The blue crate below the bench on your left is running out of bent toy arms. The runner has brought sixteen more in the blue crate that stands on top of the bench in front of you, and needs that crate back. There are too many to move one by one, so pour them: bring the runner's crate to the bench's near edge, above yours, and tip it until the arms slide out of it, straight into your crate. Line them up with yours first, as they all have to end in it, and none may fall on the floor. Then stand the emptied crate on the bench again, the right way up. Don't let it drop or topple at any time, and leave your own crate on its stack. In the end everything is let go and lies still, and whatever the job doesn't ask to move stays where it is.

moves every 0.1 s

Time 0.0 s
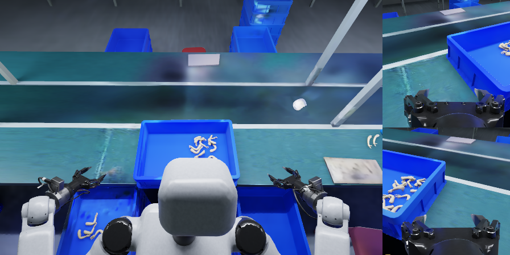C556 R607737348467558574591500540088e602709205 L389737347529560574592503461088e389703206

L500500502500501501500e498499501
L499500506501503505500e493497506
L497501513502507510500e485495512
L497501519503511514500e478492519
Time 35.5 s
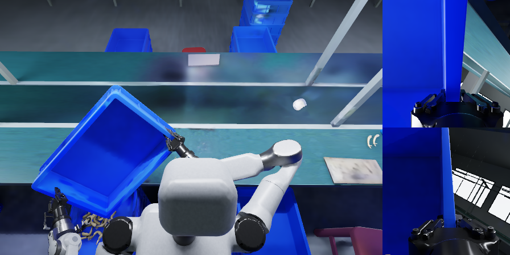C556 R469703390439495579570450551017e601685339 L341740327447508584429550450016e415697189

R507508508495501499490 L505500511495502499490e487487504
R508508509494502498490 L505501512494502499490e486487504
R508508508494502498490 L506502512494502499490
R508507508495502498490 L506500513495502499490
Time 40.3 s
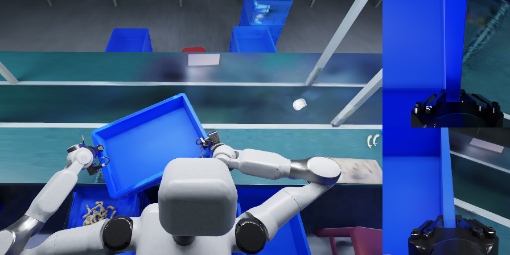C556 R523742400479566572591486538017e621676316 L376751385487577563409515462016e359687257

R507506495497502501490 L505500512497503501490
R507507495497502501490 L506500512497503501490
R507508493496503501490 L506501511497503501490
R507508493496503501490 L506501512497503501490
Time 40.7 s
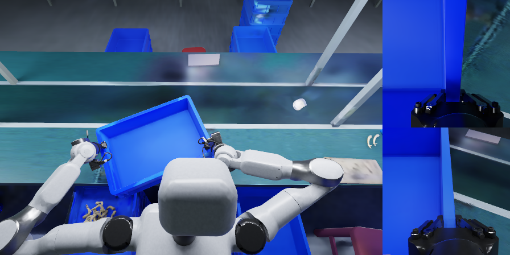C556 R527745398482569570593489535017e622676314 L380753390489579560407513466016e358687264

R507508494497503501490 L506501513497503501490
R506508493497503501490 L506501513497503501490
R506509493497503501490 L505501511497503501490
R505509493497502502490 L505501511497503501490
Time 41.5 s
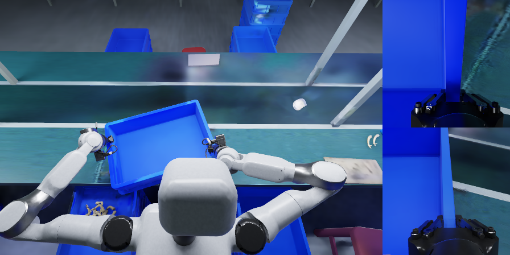C556 R534750393488573567596493526017e624676311 L386755399493583555404509474016e358686279

R506510492497503501490 L506504511497503501490
R505510492497502501490 L506504510497503501490
R505511492497502502490 L506505510498503501490
R505511491497503502490 L507506510498503501490
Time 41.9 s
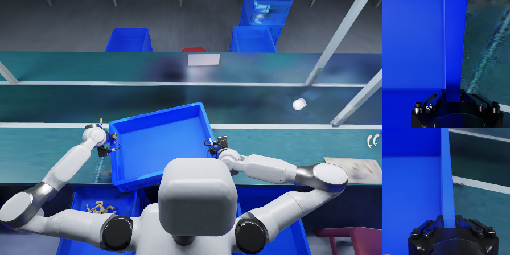C556 R537754391490575565597495522017e625677310 L390757403495585553403507479016e359686286

R505511491497503501490 L506506509497503501490
R504511491497503501490 L506505510497503501490
R504511492497503501490 L506506510498503501490
R504511492497502501490 L506507509498503501490
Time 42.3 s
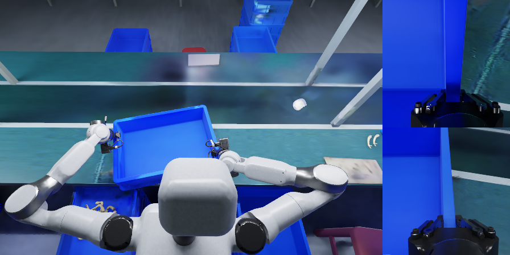C556 R539757388492577563598496518017e625678309 L393760407496586550402506483016e360686292

R504512491497502502490 L507506509497503501490
R504512491497503502490 L506506509497503501490e505492517
R503512492497503501490 L505507508498503501490e505491514
R502511493498502501490 L504506507499502501490
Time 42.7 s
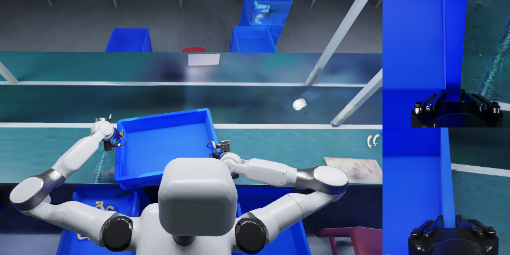C556 R542761386494579561599497514017e626679308 L396763410498588548401505487016e362684298

R502511494 L504505507499502501490
R502511494498501501490 L504505507499502501490
R501510494497501501490 L502506505498502501490
R500510494498501501490 L502505504
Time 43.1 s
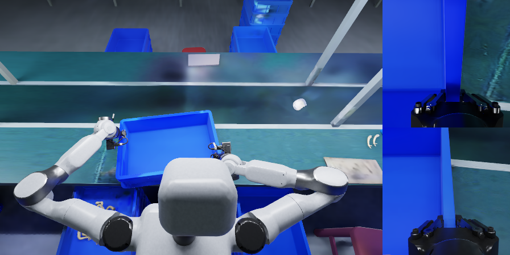C556 R543764384495580560599498511017e626680307 L399765413499588547401504490016e363684302

R500509495498501501490 L502504505e504491509
R501508496 L502504504499501501490e504489509
R500507496499501501490 L501501504
R499507496 L500500505499501501490
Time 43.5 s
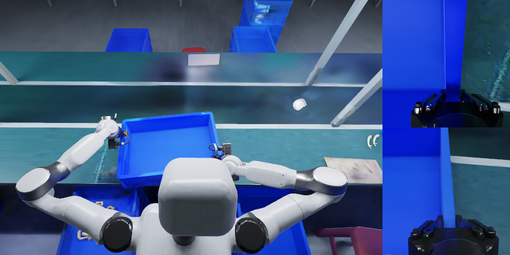C556 R544766383496580559600498509017e626681307 L400767414499589546400503491016e365682304

R499506496499500501490 L500501504
R499505497498500501490 L499502503
R499506496 L499503502499501501490e503491505
R498506496 L499502503e504489506
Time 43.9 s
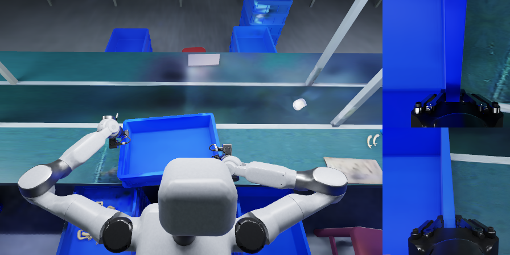C556 R545767382496581558600499509017e626681307 L401769415499590545400503492016e366680307

R498505497499501501490 L499499504
R498506498 L498500503
R497507498 L498502501
R498507498 L498503501
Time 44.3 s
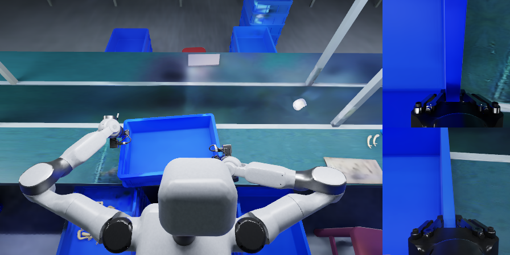C556 R545769382497581558600499508017e626682308 L401770416499590545400503493016e366679308

R498507498 L498503501e503491503
R497507498 L497503501e503489504
R496506498 L496500501
R497505498 L497500501
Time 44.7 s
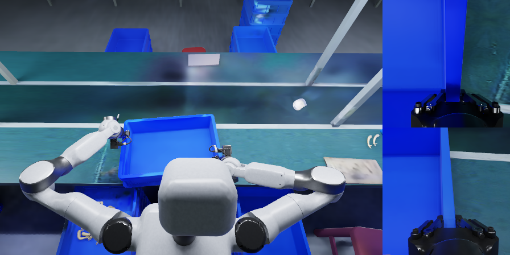C556 R545770382497581559600499507017e626682308 L402771416499589545400503493016e367677309

R497504498 L497500500
R497504497 L497500500
R497504497 L497499500
R497504497 L497499500
R497504497 L497500500
R497504497 L497500500
R497504497 L497499500
R497504497499499501526 L497499500499500501528
R497504497499499501526 L497500500499500501528
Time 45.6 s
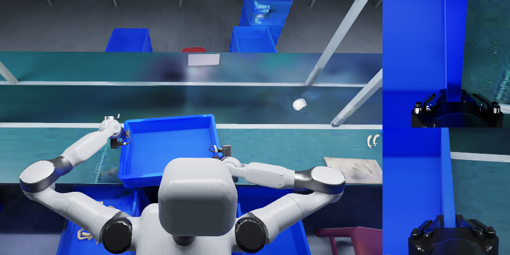C556 R545770383496581559600499508028e626682308 L403771416500590544400503493028e367677309

R498505496499499501522 L495499500500500501523
R500505496498500500506 L492500499500499501507
R501504497 L494500499
L496501500
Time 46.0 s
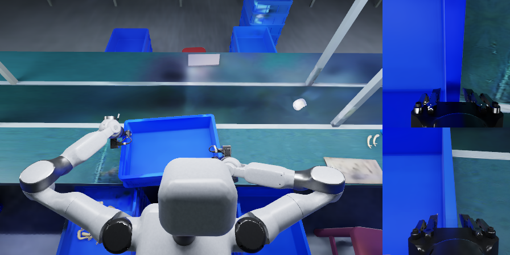C556 R544771382496581558600500508042e626682308 L402771416499590545400503493043e367677309

L497501500
hold
R501488499499500500540 L499487499502500500540
R501475499497500500540 L500473499504500500540
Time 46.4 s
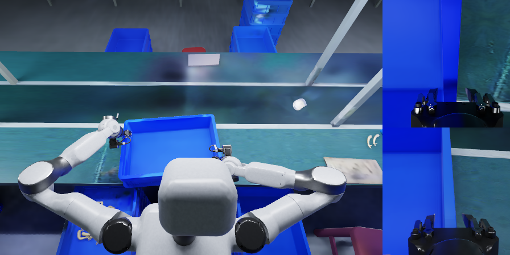C556 R545769381496583556600499508063e626681307 L401768416499589546400502493064e366677306

R503463503495500501534 L501460498509500500534
R506459503492500501515 L503456495512500499515
R514459506490501500505 L503458487515501499506
R519461506489500500500 L504460483518501500500
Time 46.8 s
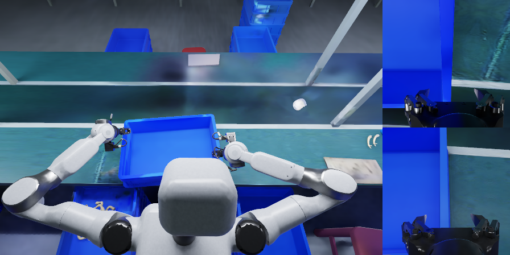C556 R548755379495591542600501509087e627676303 L400752412498579562400504493087e361678293

R514476507495501500500 L505478487511501500500
R506490507 L506493494503501499500
L502498500
L501498501
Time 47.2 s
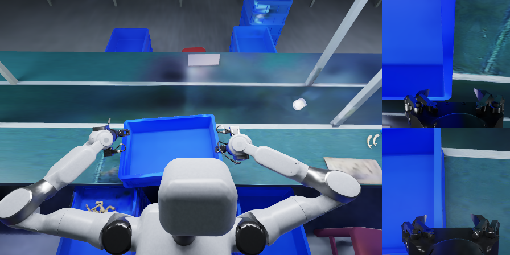C556 R551750381495592540600502508087e628674302 L401749410499575566400504494088e359680286

L501498501
hold
hold
hold
hold
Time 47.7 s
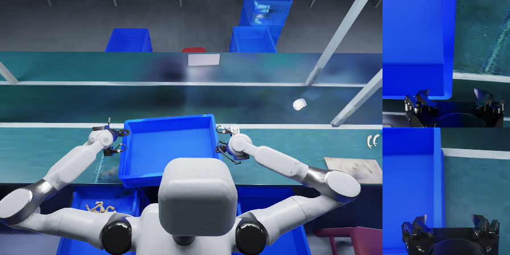C556 R551750381495591540600502508087e628674302 L401749410499575566400505494088e359680286

hold
hold
hold
hold
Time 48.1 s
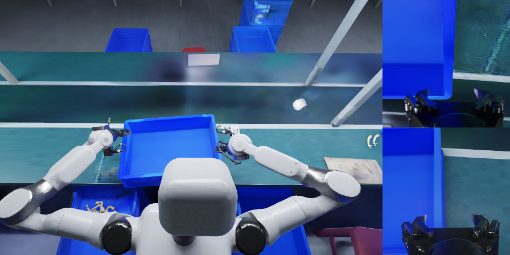C556 R551750381495591540600502508087e628674302 L401749410499575566400505494088e359680286

hold
hold
hold
hold
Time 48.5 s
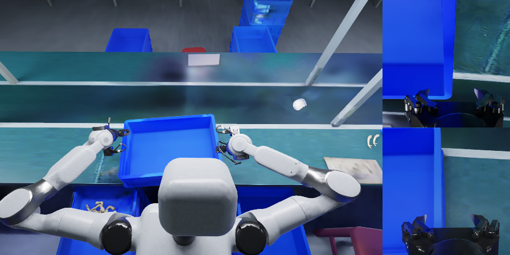C556 R551750381495591540600502508087e628674302 L401749410499575566400505494088e359680286

done
